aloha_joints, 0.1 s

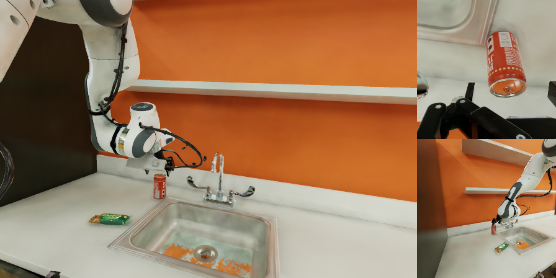R joints -7 25 13 -129 2 187 -13, 664 78 123, 53 12 -84, -21 98 1, 87. Camera -83 -353 424, 95 27 -16, 29 -96 6
[-0.118, 0.432, 0.225, -2.258, 0.027, 3.261, -0.224, 1.00]

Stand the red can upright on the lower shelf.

[-0.122, 0.434, 0.230, -2.249, 0.024, 3.260, -0.231, 1.00]
